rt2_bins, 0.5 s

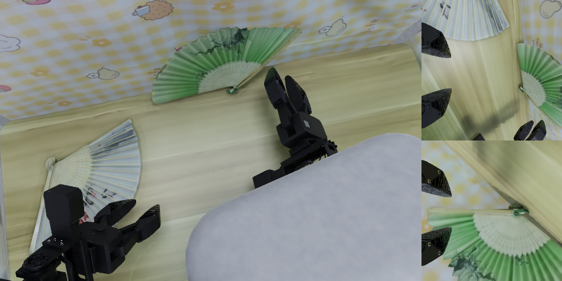R 432 -132 107, 96 5 -26, 16 70 70, 49. L 215 177 109, 45 -50 -74, -36 -86 36, 49. Camera 137 63 889, 23 -4 -97, -17 -99 0

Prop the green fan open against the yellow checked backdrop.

0 113 127 146 129 128 128 116 128 128 128 128 128 128 118
